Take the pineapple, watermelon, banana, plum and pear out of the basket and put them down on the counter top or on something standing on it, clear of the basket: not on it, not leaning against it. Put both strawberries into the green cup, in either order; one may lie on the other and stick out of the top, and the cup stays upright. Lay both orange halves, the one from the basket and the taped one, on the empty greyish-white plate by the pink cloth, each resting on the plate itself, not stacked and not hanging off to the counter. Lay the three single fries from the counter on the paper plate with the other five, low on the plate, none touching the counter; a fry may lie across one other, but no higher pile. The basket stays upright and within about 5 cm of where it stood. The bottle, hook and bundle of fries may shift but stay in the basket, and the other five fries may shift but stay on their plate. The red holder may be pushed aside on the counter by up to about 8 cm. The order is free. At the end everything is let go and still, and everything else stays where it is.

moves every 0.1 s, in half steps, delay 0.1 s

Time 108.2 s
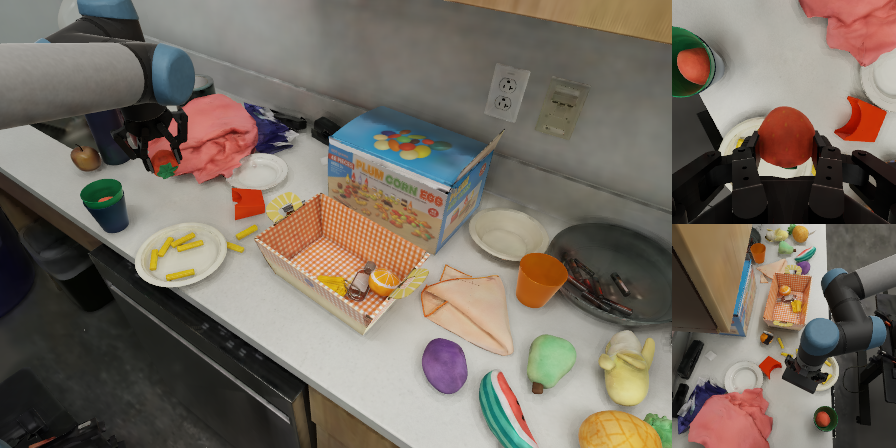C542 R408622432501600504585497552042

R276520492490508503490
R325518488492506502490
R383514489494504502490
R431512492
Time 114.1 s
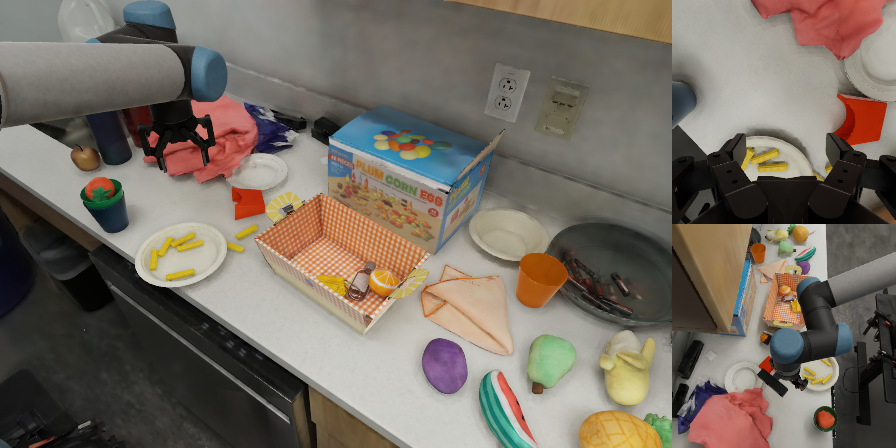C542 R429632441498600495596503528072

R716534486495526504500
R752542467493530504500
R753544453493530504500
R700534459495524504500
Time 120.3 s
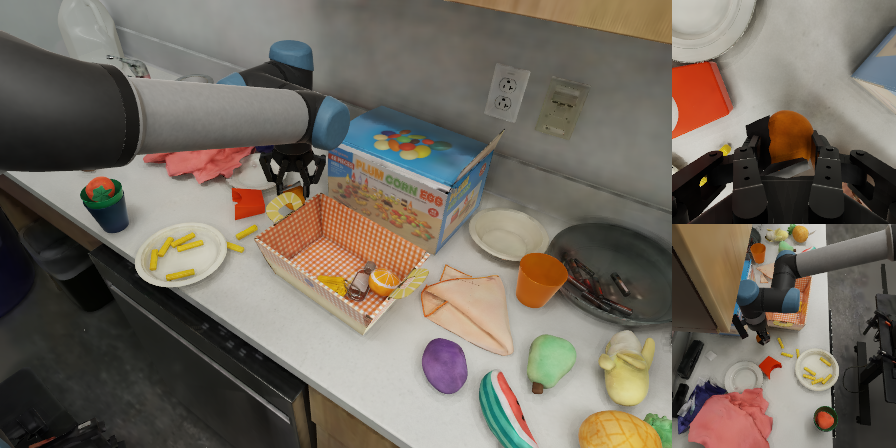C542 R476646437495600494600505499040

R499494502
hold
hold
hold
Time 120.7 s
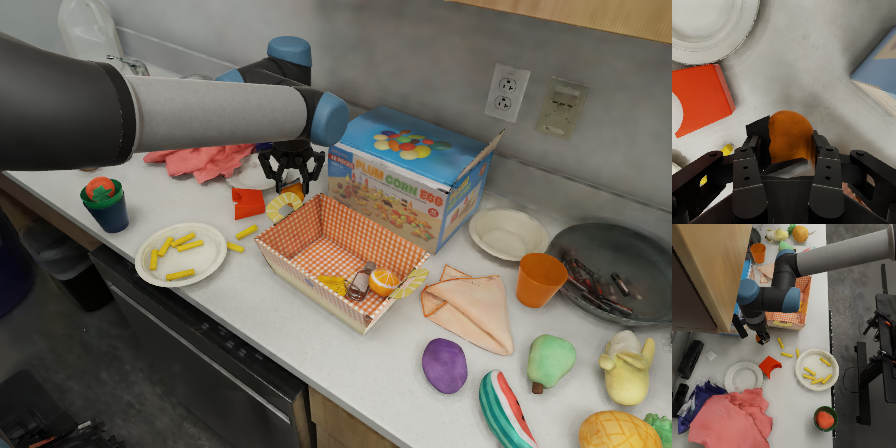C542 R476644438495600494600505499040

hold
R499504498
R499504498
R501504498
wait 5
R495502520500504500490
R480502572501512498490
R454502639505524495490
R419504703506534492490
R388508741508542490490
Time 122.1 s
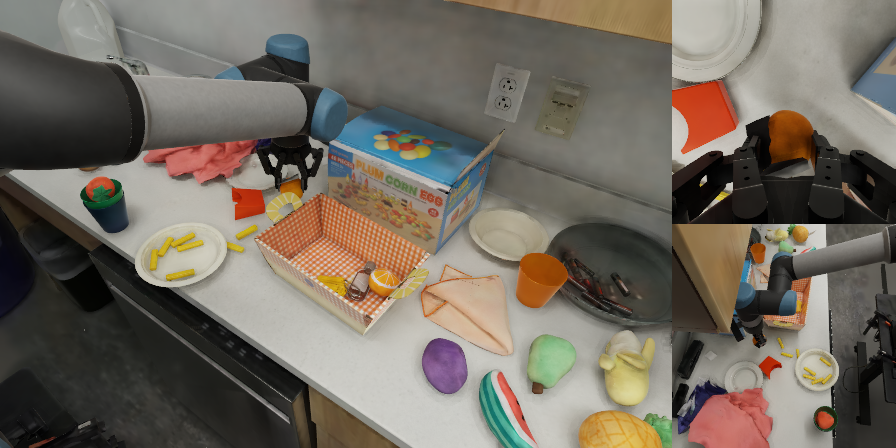C542 R473645447496600495600503493040

R401508698506534492490
R393512683507534494490
R407512642507526496490
R430510598505518496490
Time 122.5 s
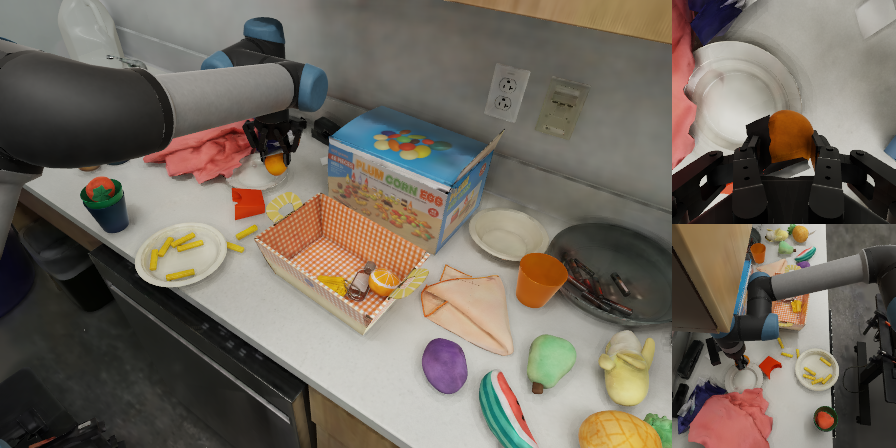C542 R461646472499600499598500478040

R453506563504512499490
R472504535502506499490
R484502517
R490502509
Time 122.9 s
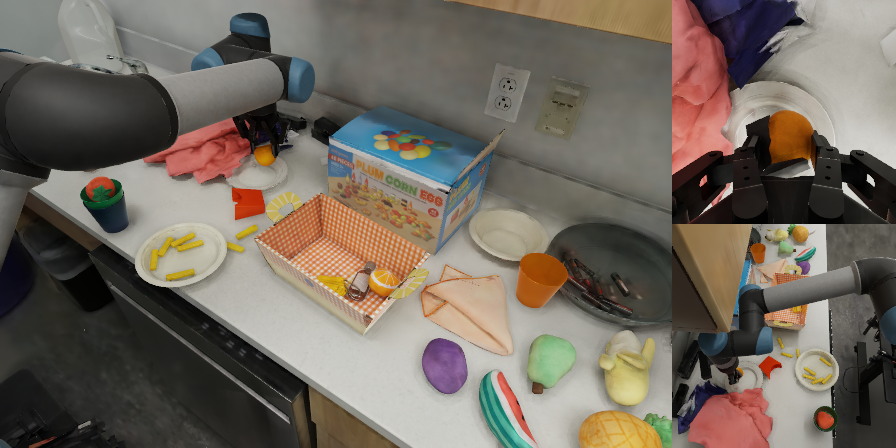C542 R456647479500600500596500474040

R493500504
R495500504
hold
hold
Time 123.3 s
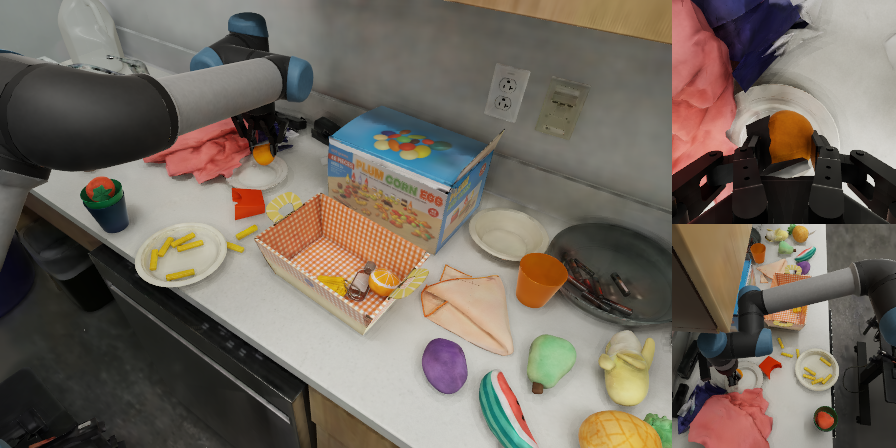C542 R455647480500600500596500473040

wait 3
R503508497
R504516499
R506524498
R506530498
R506532498
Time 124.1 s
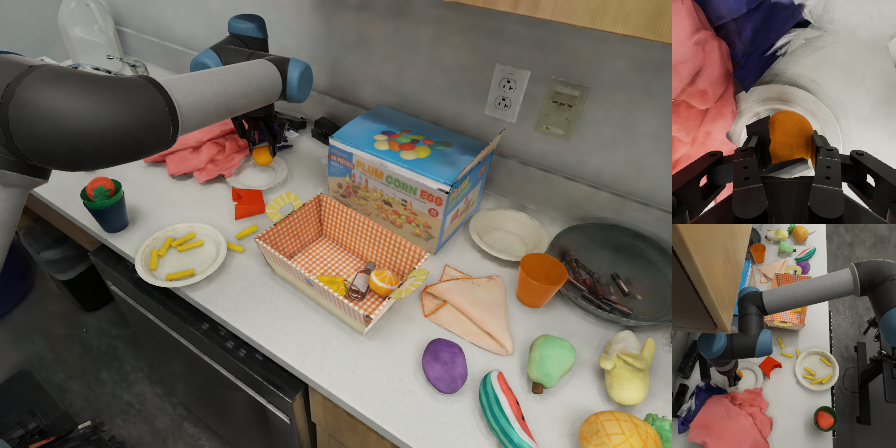C542 R455648480500600500596500474040

R506534498
R506532498
R506528498
R506524498
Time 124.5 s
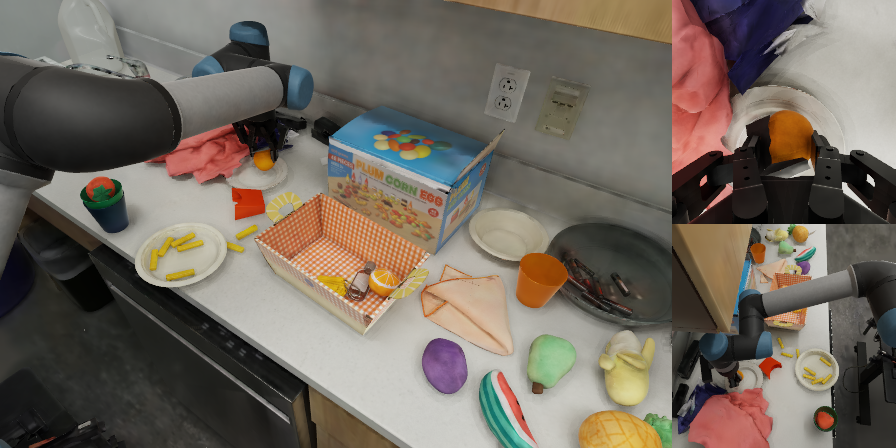C542 R455652480500600500596500474040

R504518499
R504514499500500500523
R504510499500500500523
R504490499500500500523
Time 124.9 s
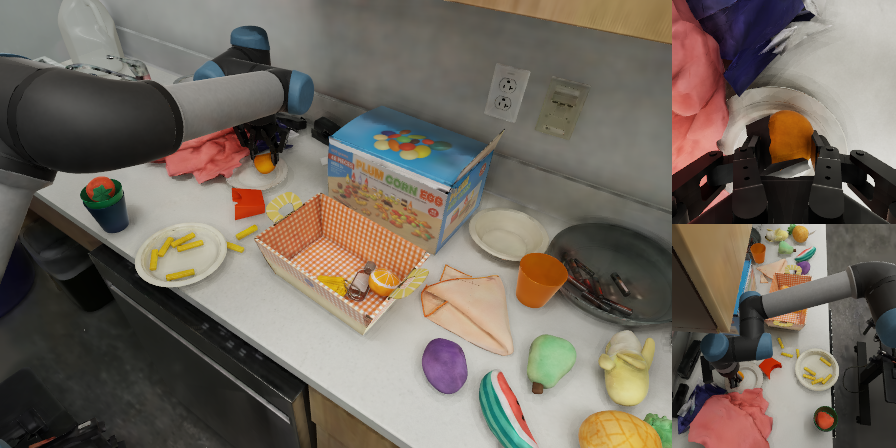C542 R455654480500600500597500474040

R504470499500500500523
R503438487502506499523
R501410475504512499507
R501406466506516498500
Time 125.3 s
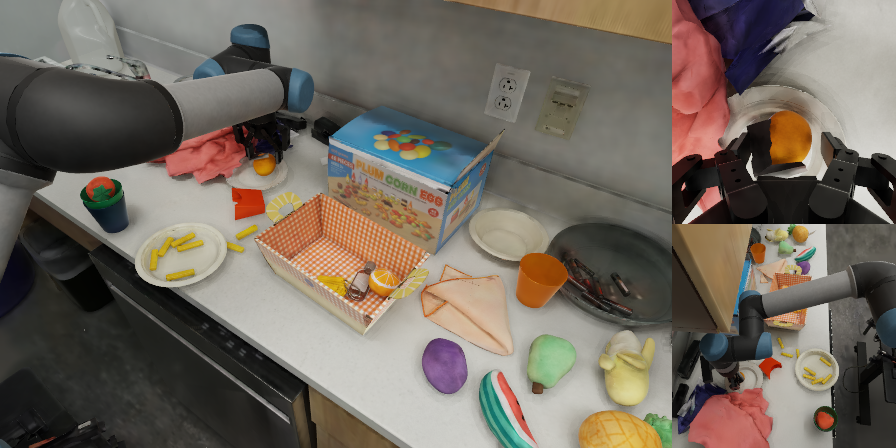C542 R455650479500600500596500473063

R501414460506518498500
R501436466506514498500
R501458475504510499500
R504474484504506499500
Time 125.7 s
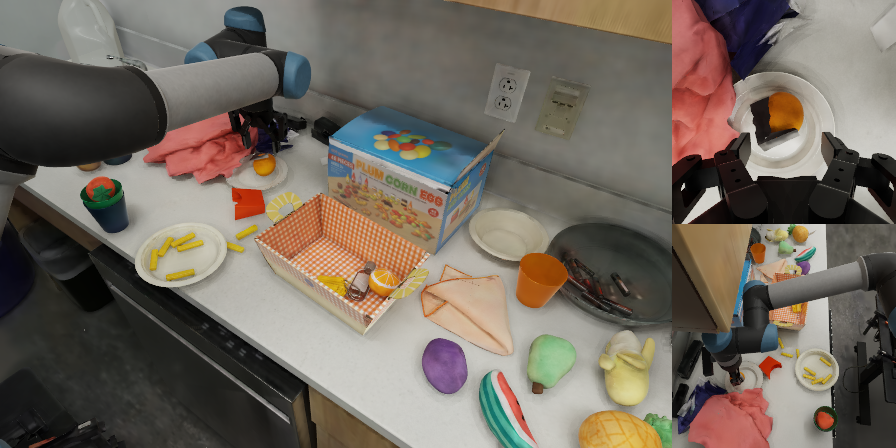C542 R455642475500600502594501467064

R504482491
R505488495
R503490497
R504490499
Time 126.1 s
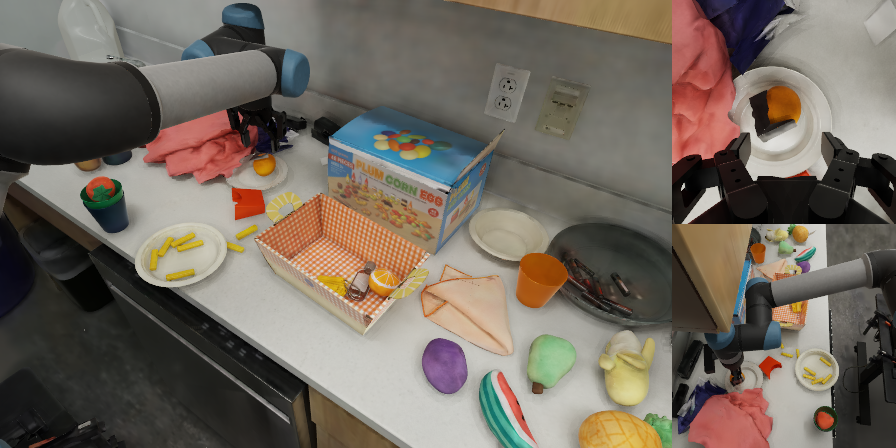C542 R455640474500600502594501466064

R504494501
R502496501
hold
hold
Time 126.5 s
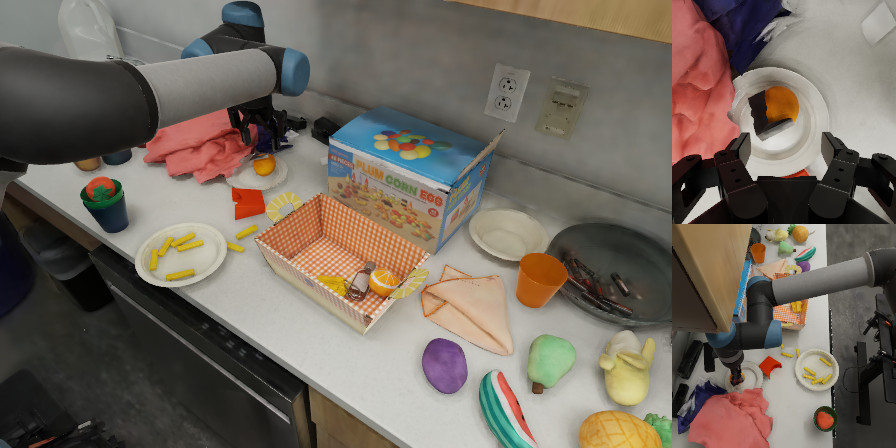C542 R455639474501600503594501465064

R507500496500502500500
R530494481504514501500
R567486457508528500500
R608476426515548500500
R646468389520568499500
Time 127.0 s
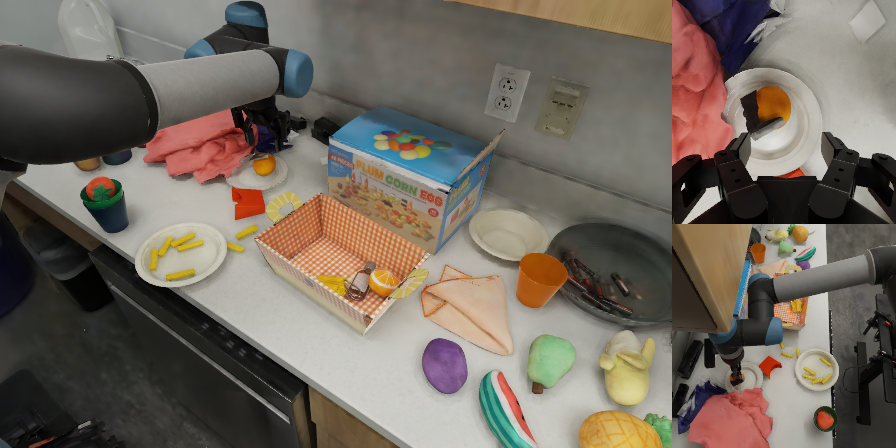C542 R460638471501600505591501459064

R675460352527586499500
R691456314532602497500
R650464346527582499500
R649464320529590498500
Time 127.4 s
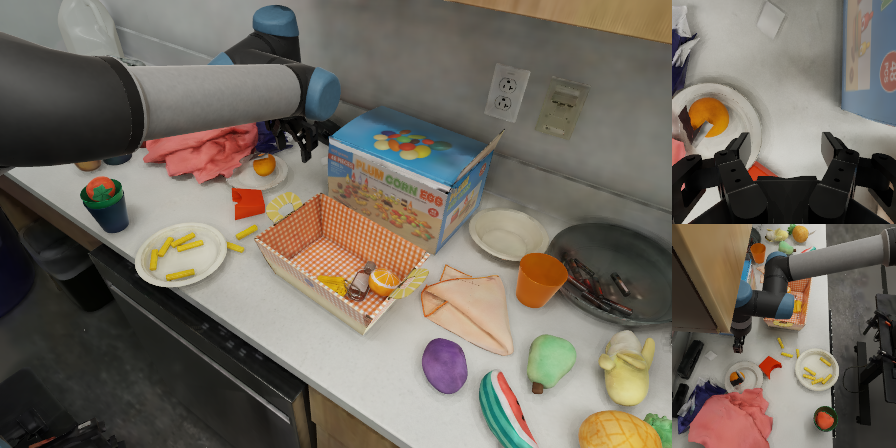C542 R481633454505599516571507430064

R642466293533598499500
R609474331527580499500
R607474300531590500500
R596476278535596499500
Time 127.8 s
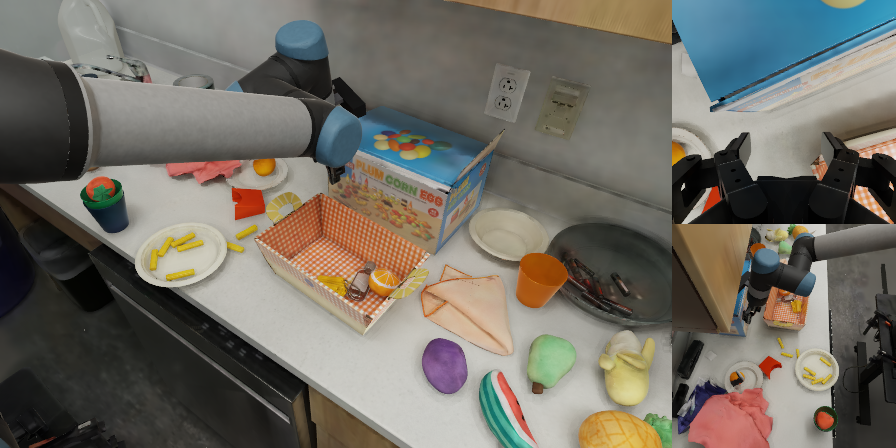C542 R497629432513596524542517411064

R587478252541606499500
R563484300533584499500
R547488294535586499500
R528492301535582499500
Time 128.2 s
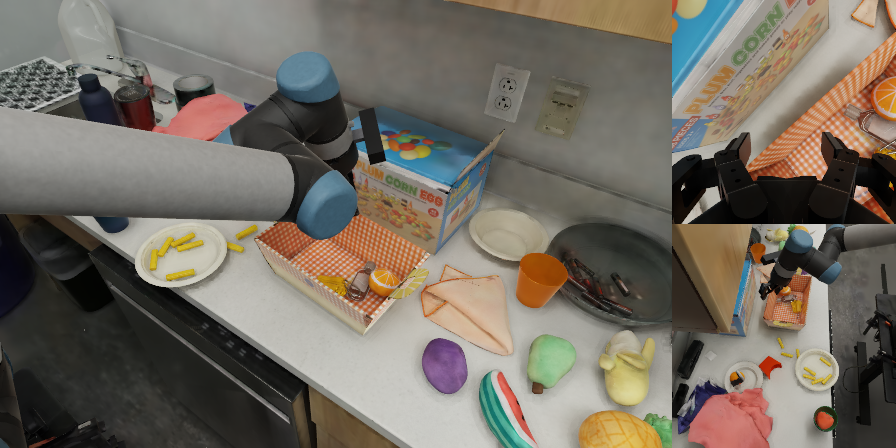C542 R507626406525592531505531405064

R516496303534582497500
R505498314534578497500
R496502343530566496500
R493504384522550498500
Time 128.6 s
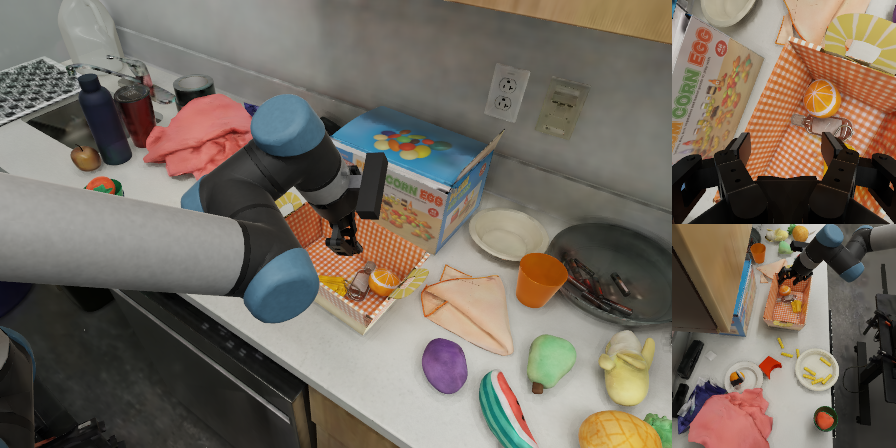C542 R509625383537587533475544414064

R492504425514532498500
R494504456508518500500
R496504478504510501500
R497502490
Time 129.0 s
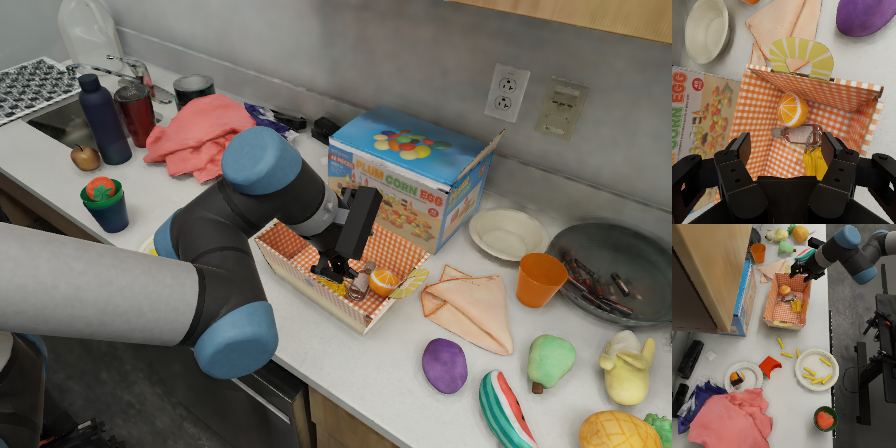C542 R509625374542584533464549421064

R499502496
hold
hold
hold
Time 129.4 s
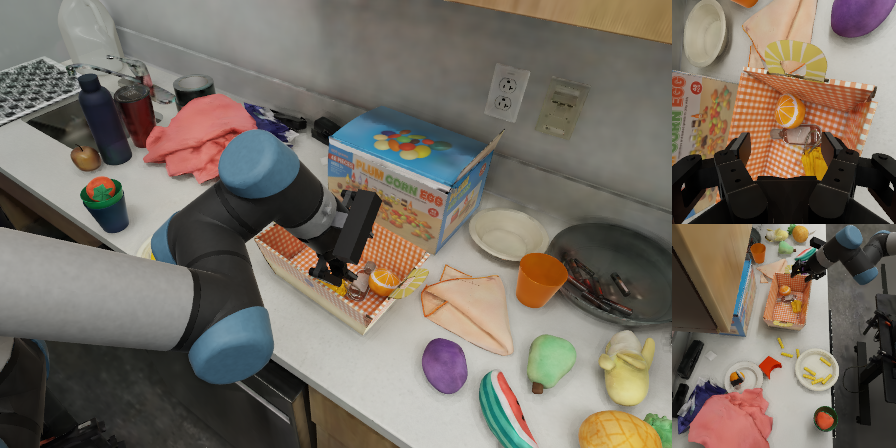C542 R509626373542584533463549421064

R507510502496498509500
R514516506494498516500
R521524509493498521500
R524530512495500520500
R525534514496500516500
R523538514496500509500
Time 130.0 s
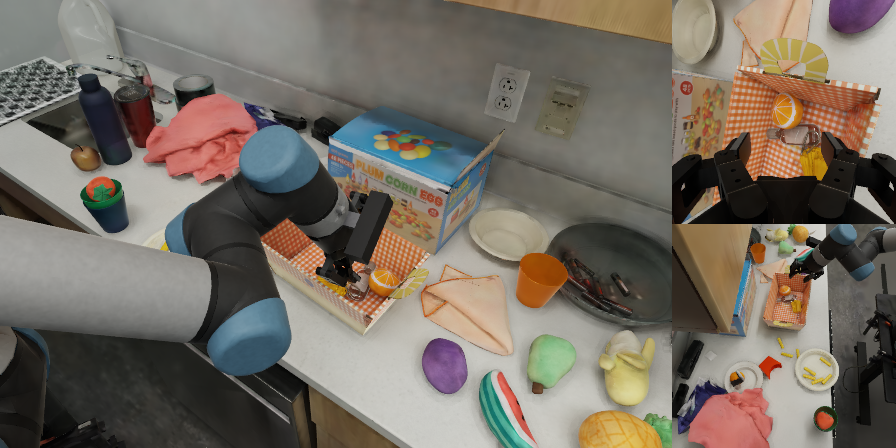C542 R511628374535588531460545420064

R521540515
R519542516
R517542516
R517542516
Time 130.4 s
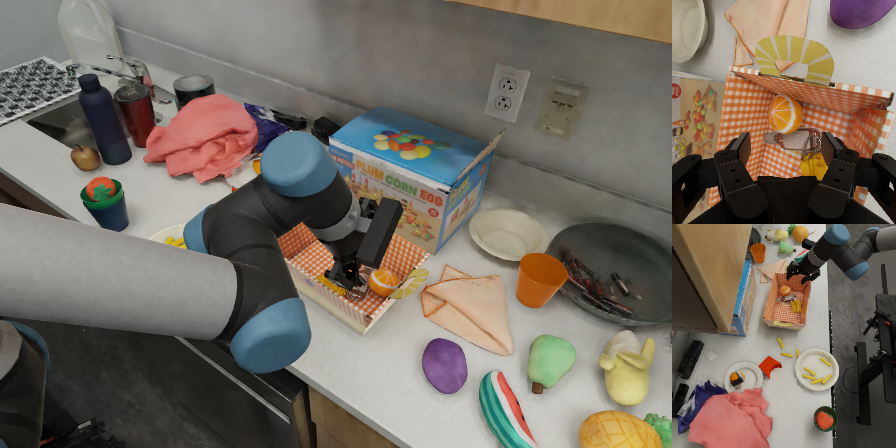C542 R513633376533589531459543420064

R517542518
R517542518
R519542517
R519542517
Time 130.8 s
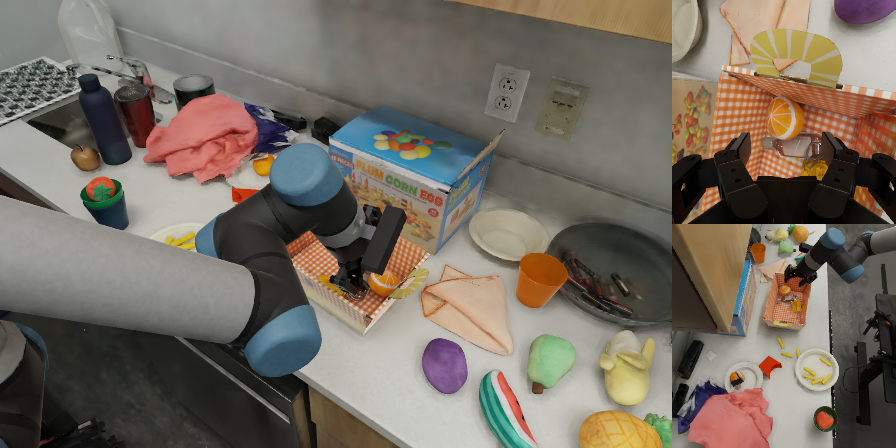C542 R515638377533589531458543420064

R519542517
R517542518
R517542518
R517542518
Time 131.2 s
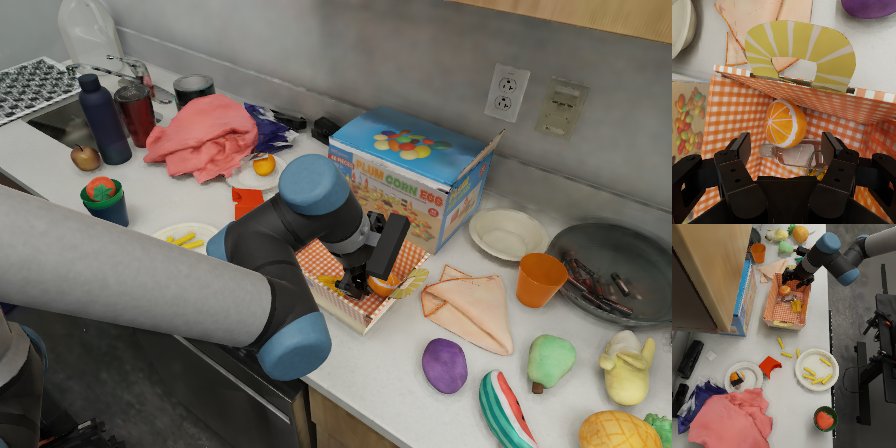C542 R517643379533589531458543420064

R517542518
R517542516
R517540516
R516538514
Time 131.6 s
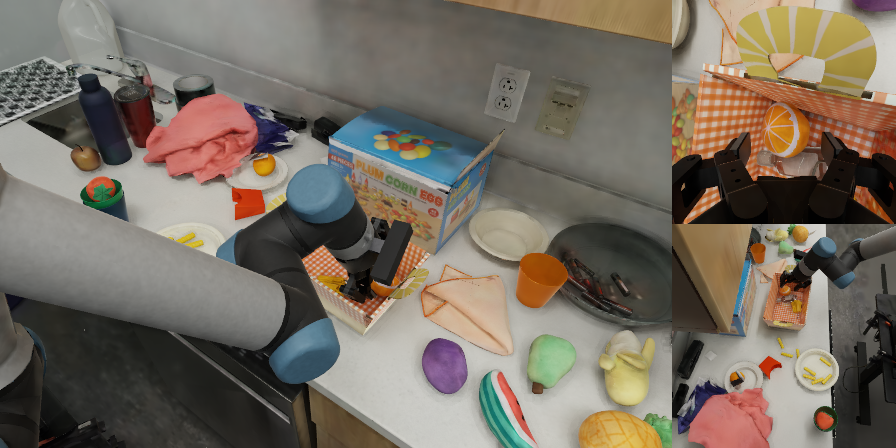C542 R518648381533589531458543420064

R514532513
R511526511
R509520510
R507514509
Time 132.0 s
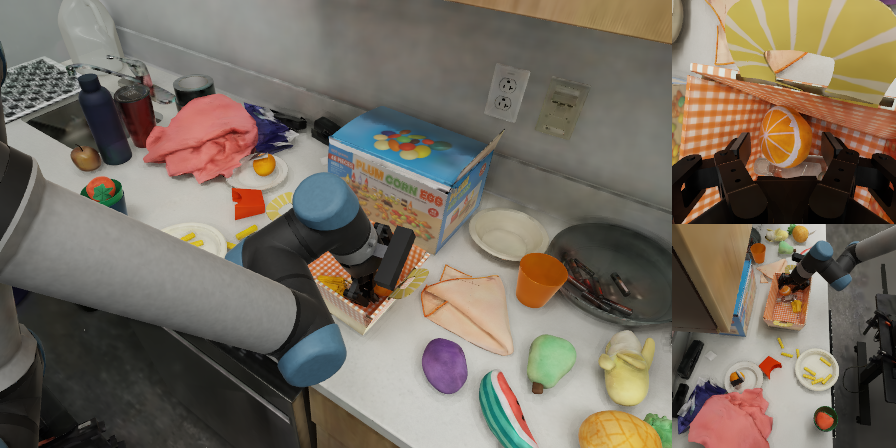C542 R520651382533589531458543420064

R506510507
R505508505
R504506505500500500460
R503504503500500500460
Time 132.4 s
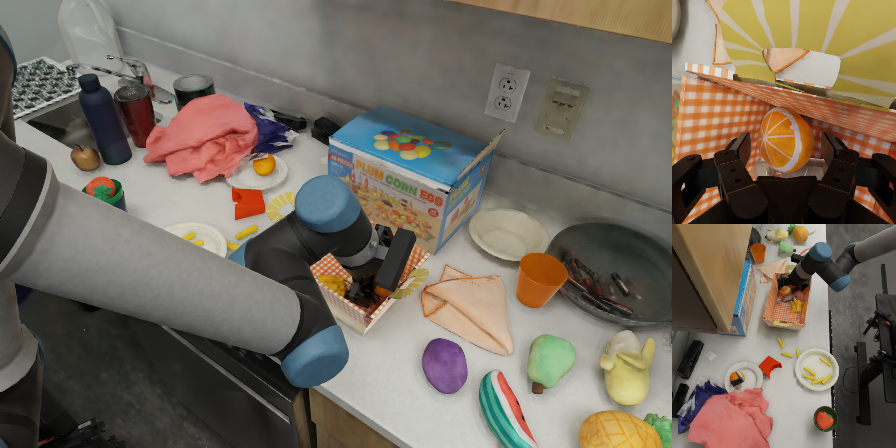C542 R520652382533589531458543420064

R503502503500500500460
R503502503
R501502504500500500460
R501500502500500500462
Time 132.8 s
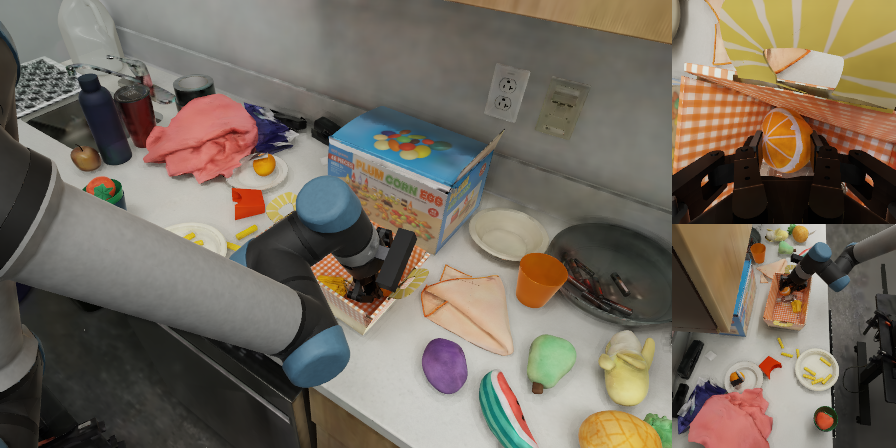C542 R521653383533589531458543420039

R500500500500500500461
R500500500500500500461
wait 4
R500482500
R500464500
R500424500
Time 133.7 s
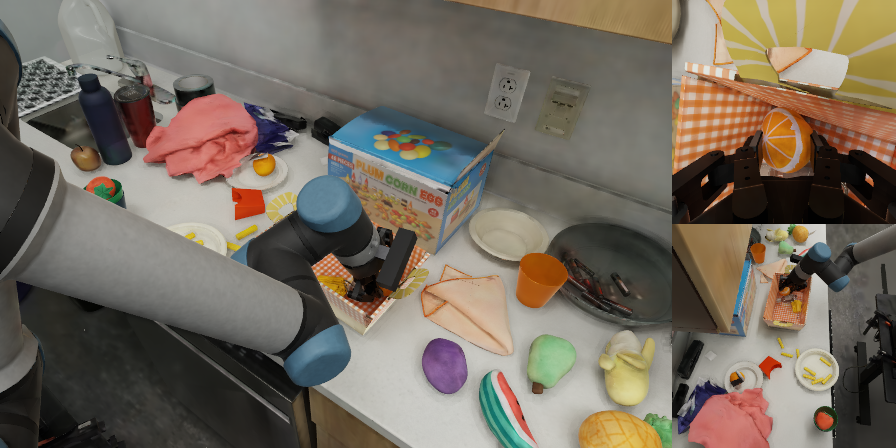C542 R521652383533589531458543420039

R500390500
R499360498
R498338499
R490336509498494501490
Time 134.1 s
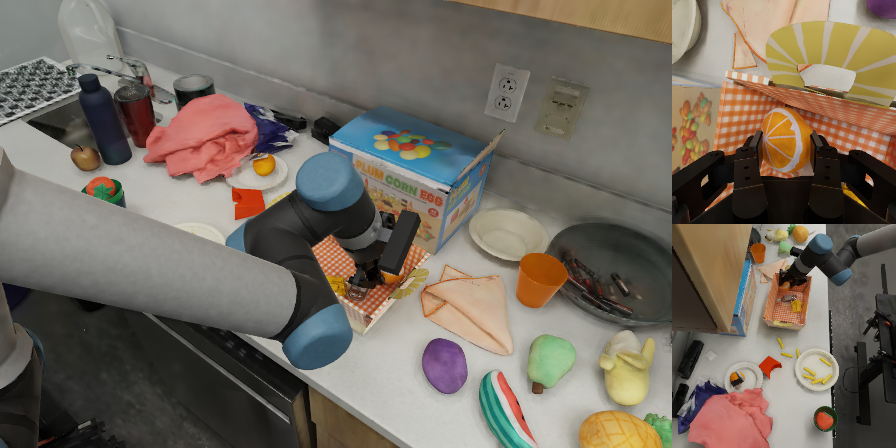C542 R521639383533589531458543420039

R480338518498488499490
R474368526496484499490
R471394529496482499490
R475430523496486499490
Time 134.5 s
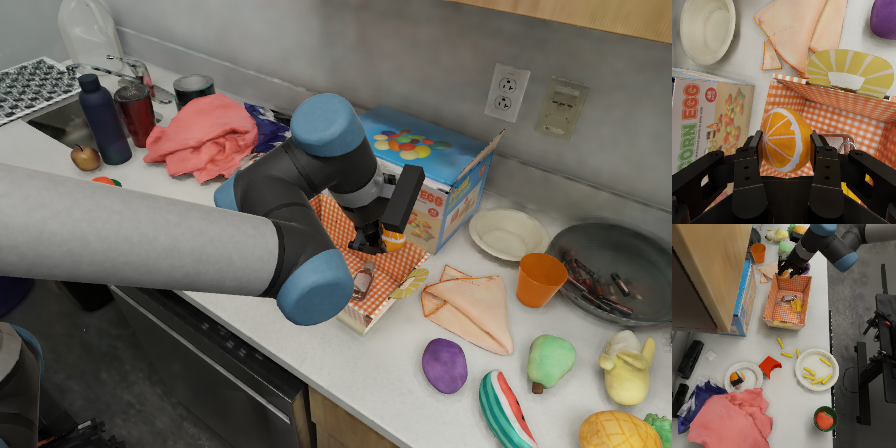C542 R519622385532590531462542417039

R481456516498490501490
R488474510
R493486504
R496490501
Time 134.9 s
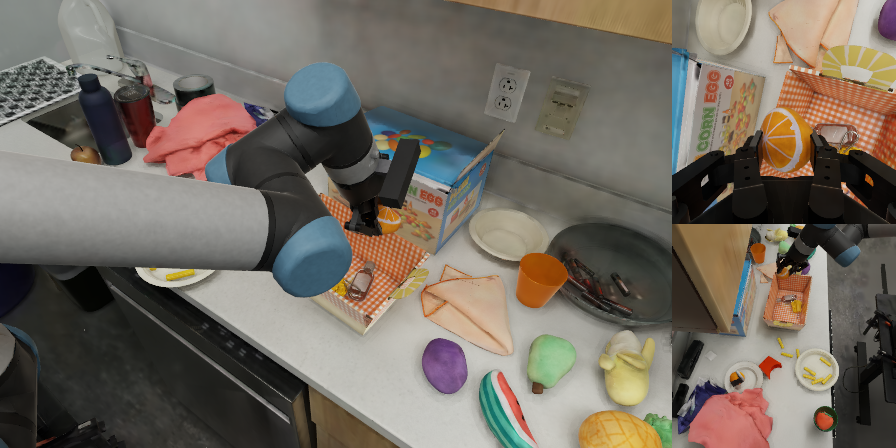C542 R517617387531590531465541416039

R496494501
R498494501
R498496501
hold
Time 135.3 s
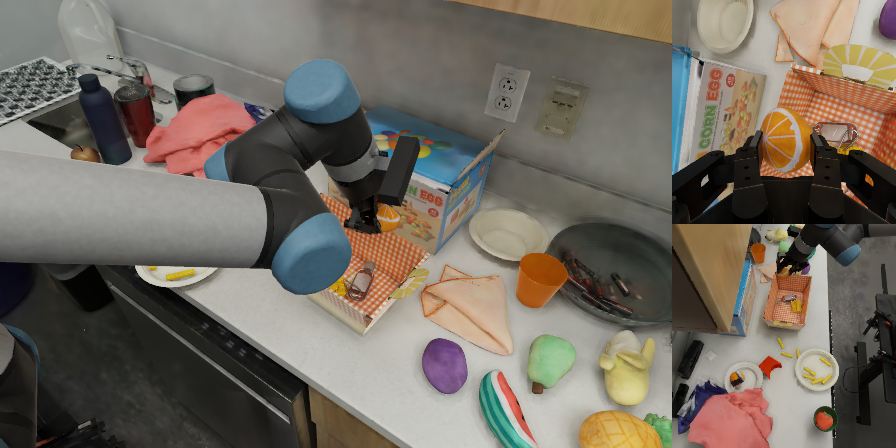C542 R517616387530590531466541416039

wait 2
R497504511496496499490
R486508545490480501490
R467518598482456501490
R440532658471428502490
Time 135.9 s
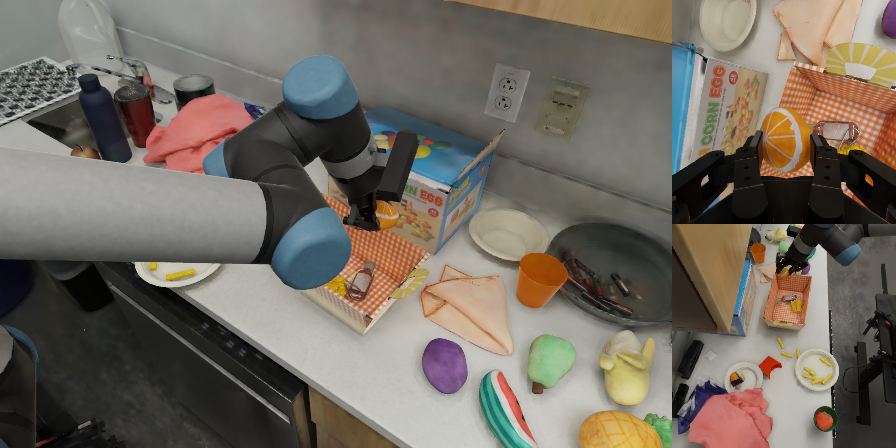C542 R516616390529590531470539413038

R402546716461400502490
R414542684468416503490
R379554714463398502490
R338566734459384501490
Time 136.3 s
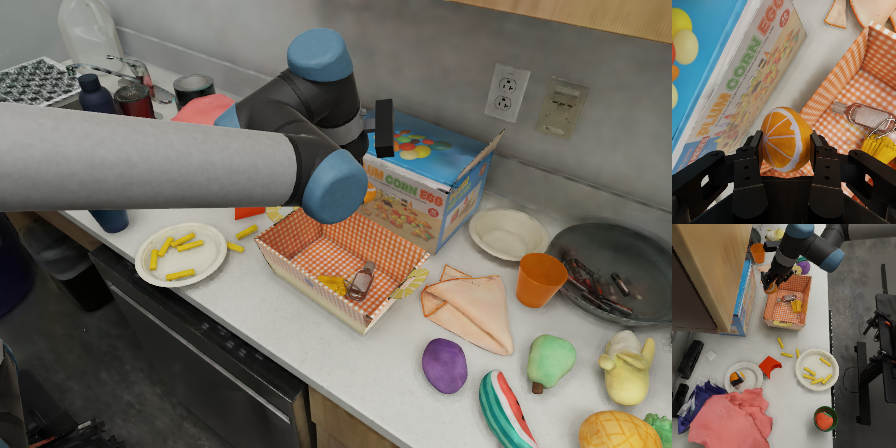C542 R506620413518595527503527404038

R364556689467404501490
R323568707463390502490
R363554650473418501490
R324564665469404502490
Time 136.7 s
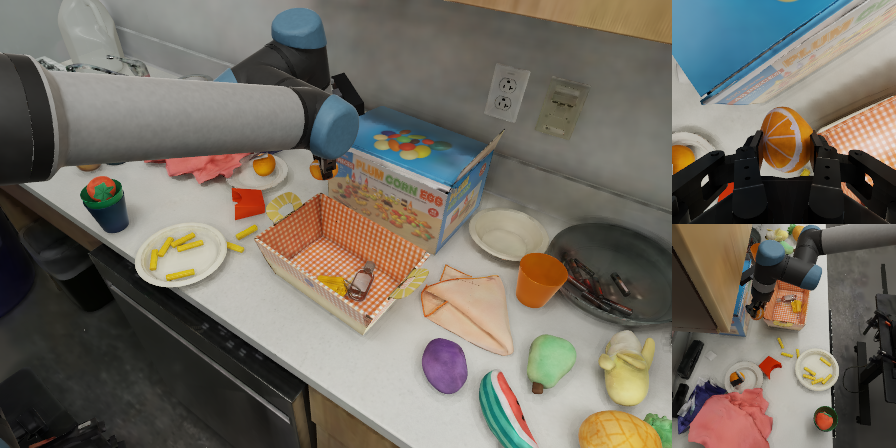C542 R488626438508598518544513411038

R295572667467396501490
R329562632473414501490
R315566626471412502490
R326562606475420501490
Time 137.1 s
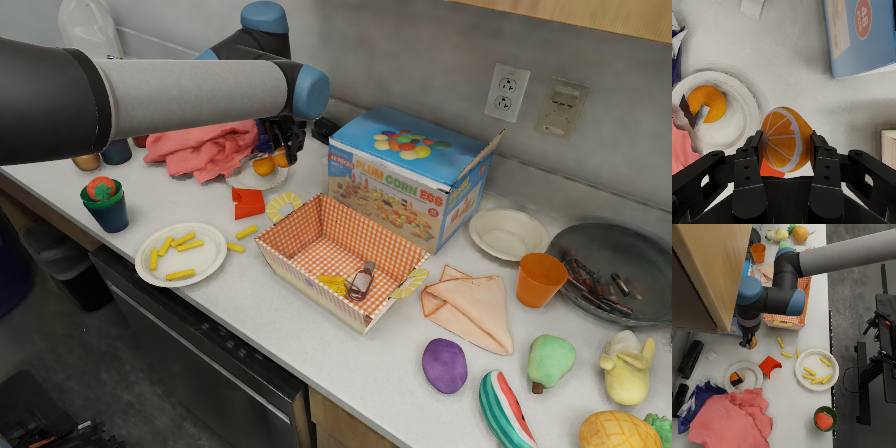C542 R466633456502600509575504434038

R353554582480434501490
R395540556486454502490
R434530533490472501490
R465520516494486500490
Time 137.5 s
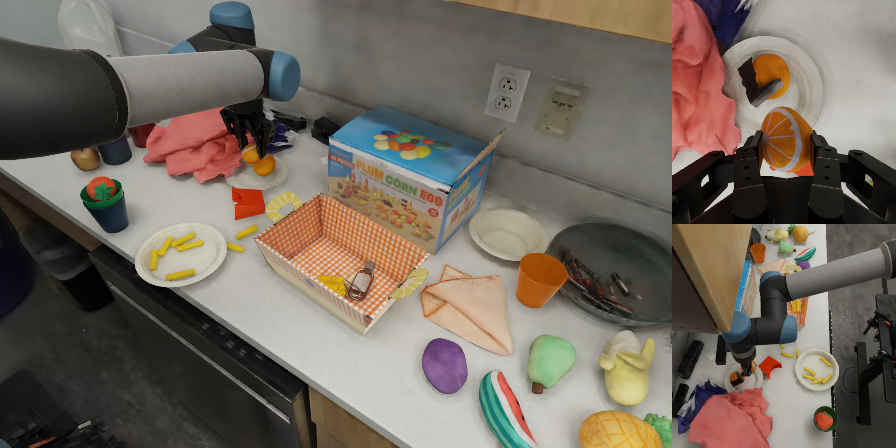C542 R450637465500600502589501454038

R485516506496492499490
R494512502
R498512501
R500510500
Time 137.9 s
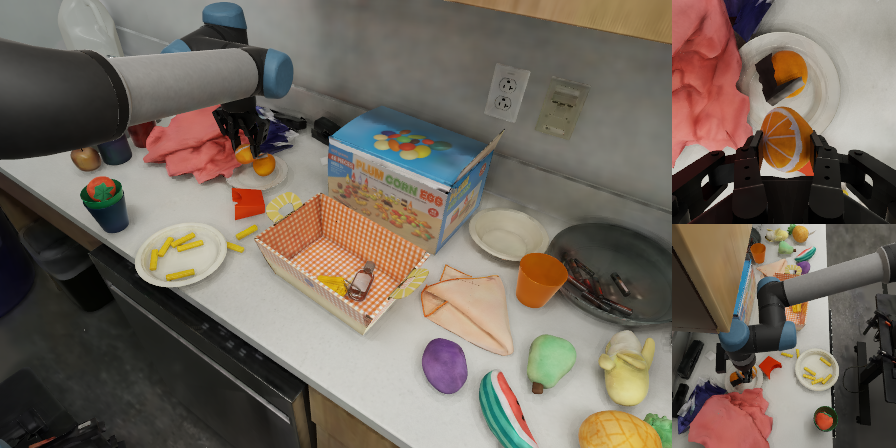C542 R448638466500600501590500457038

R502508499
R502504499
hold
hold
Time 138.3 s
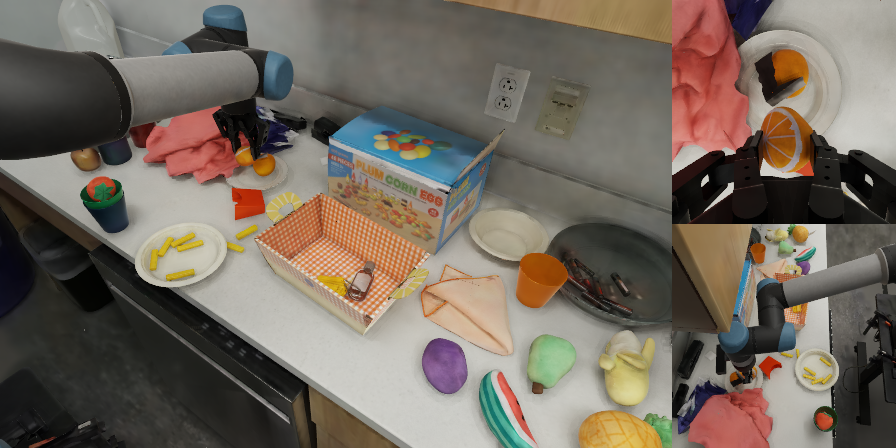C542 R448640466500600500591499458038

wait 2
R500508500
R500518500
R500528500
R500536500
R500542500
R500544500
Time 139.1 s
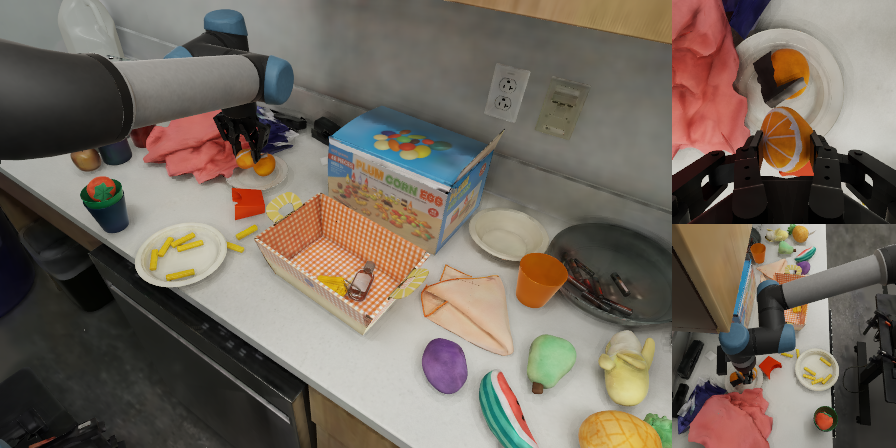C542 R448642466500600500591499458038

R500546500
R500546500
R500544500
R500542500
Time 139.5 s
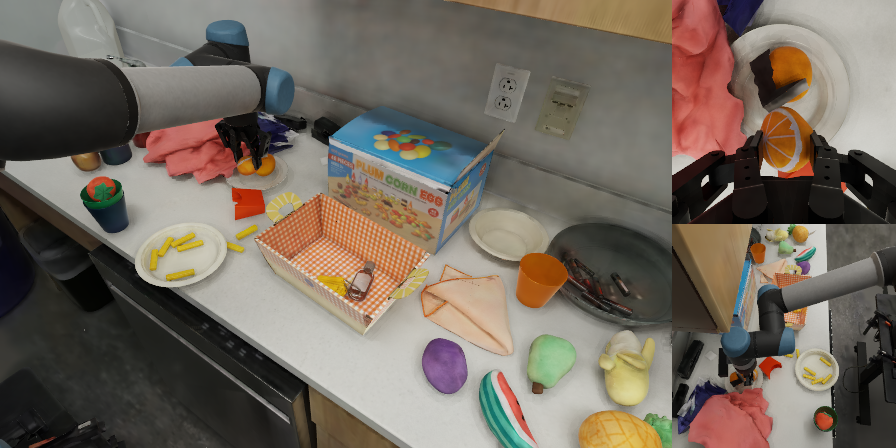C542 R448647466500600500591499458038

R500536500
R500530500
R499524498
R499520498
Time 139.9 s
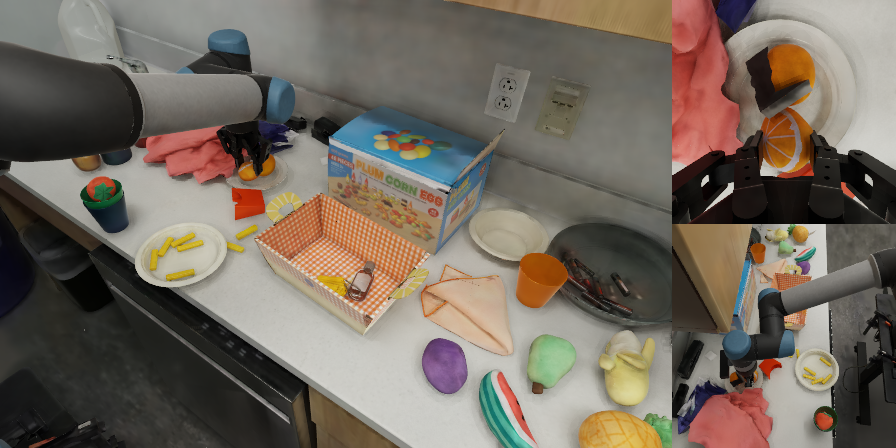C542 R448651466500600500591499458038

R499514498501502502525
R500512500501502502525
R500494500501502502525
R500476500500500500525
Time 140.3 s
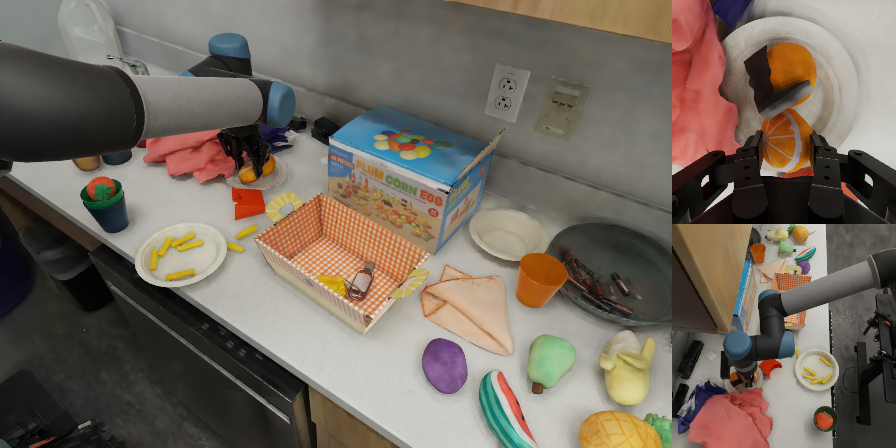C542 R448652466500600500590500457039

R502448499500500500524
R502422499500500500508
R502416499500500500464
R502418499502500499464
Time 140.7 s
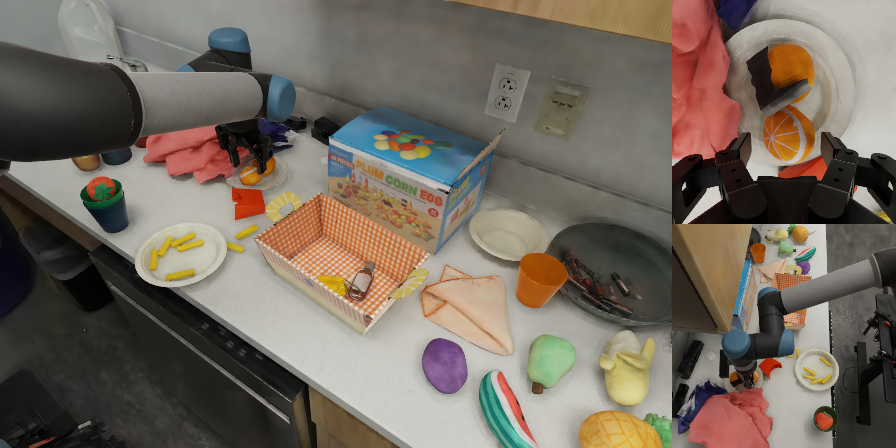C542 R448647466500600499590500457063

R502438499502500499464
R500456500
R500470500502500499476
R500480500502500499491
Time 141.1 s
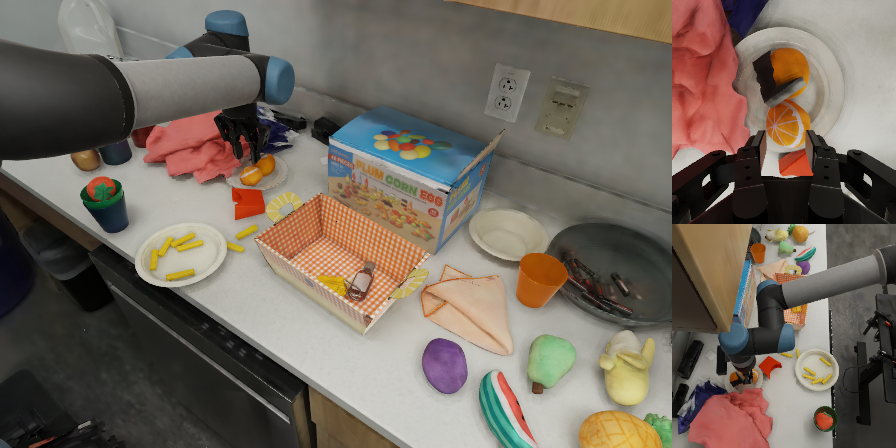C542 R448641466500600499590500457027

R500486500
R501488502
R501490502
R500492500
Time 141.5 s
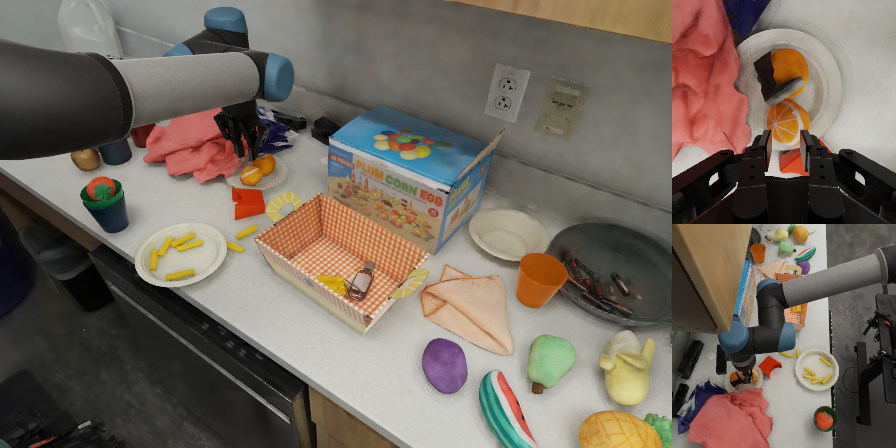C542 R448640466500600500590500457027

R500496500
hold
hold
hold
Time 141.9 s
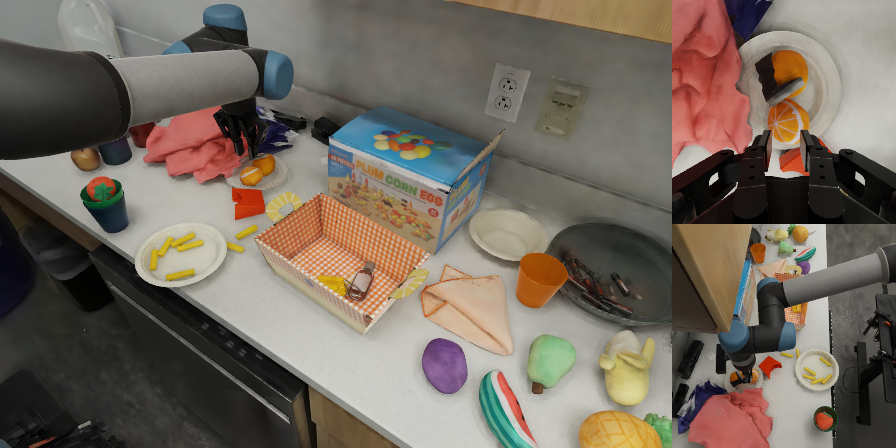C542 R448639466500600500590500457027

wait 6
R503500489498502501500
R512494459500510500500
R520486416500520500500
R525478366500532500500
R526474325500540500500
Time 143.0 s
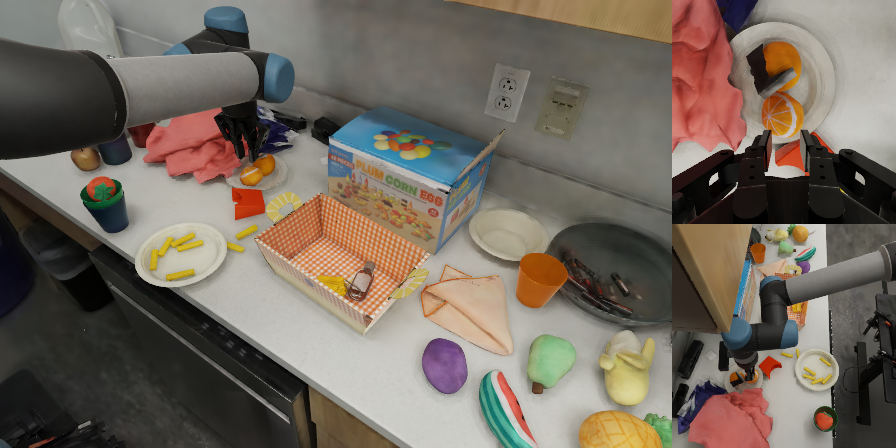C542 R449639460500600500588500453027

R518478296500546500500
R510484288500546500500
R499492303502544499500
R496496343502534499500
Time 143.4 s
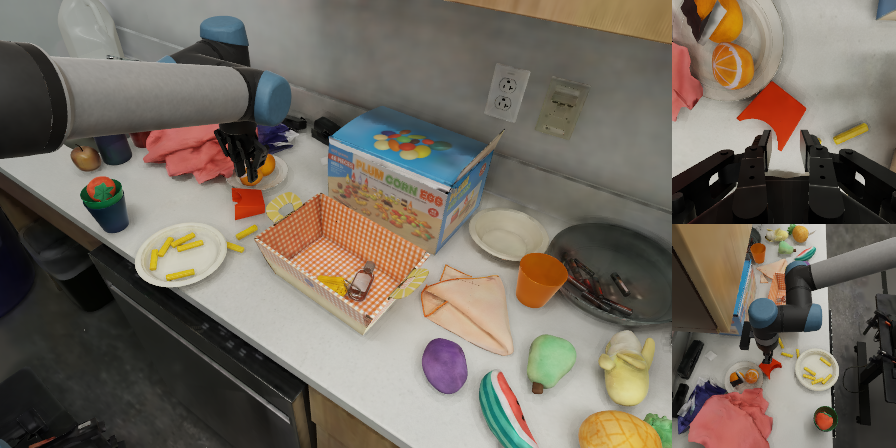C542 R452636436499600499578500437027

R493498394502524499500
R495498437502514499500
R497498468500508500500
R500496485
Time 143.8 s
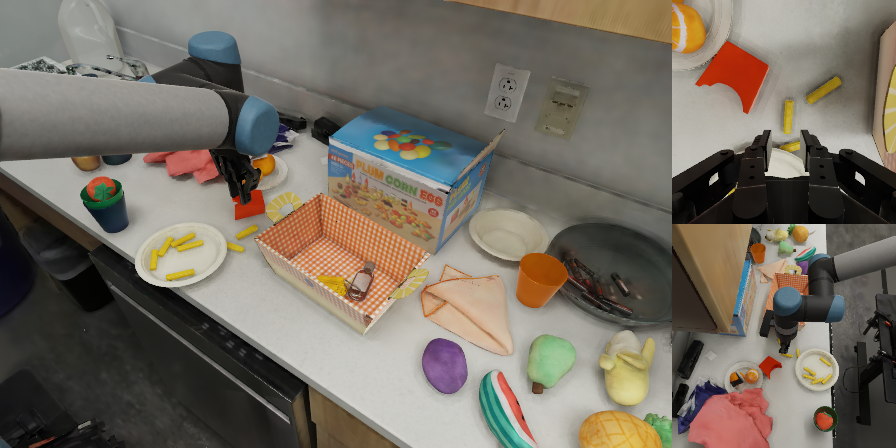C542 R451637423499600500572500430027

R500496494
R499496498
hold
hold
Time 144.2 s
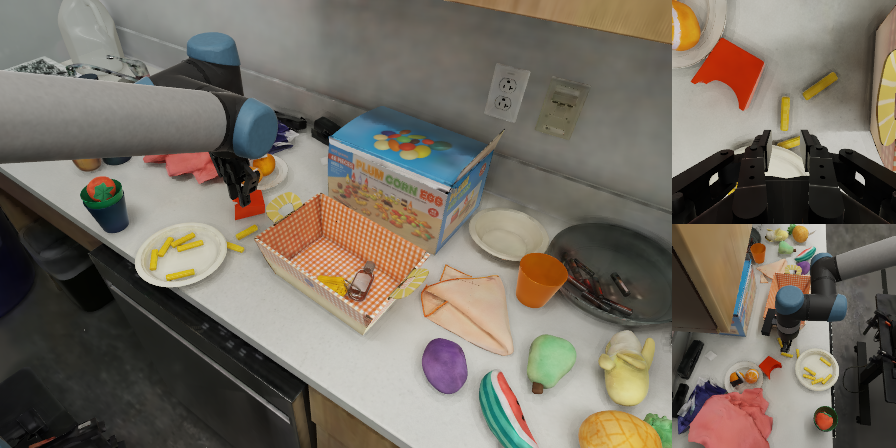C542 R451636423500600500571500430027

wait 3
R501512502499504498500
R501522504499510498500
R502532506499510498500
R502542506500508500500
R502548506
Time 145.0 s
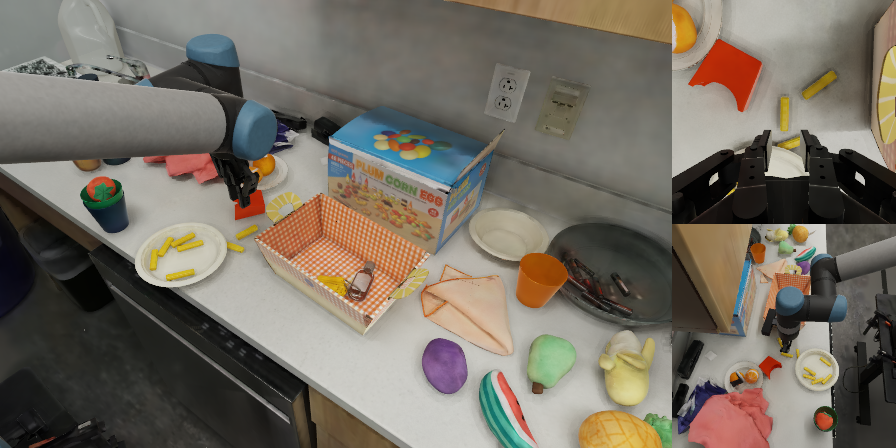C542 R451638423500600500568500427027

R501550504
R501552504
R501552502
R501554502
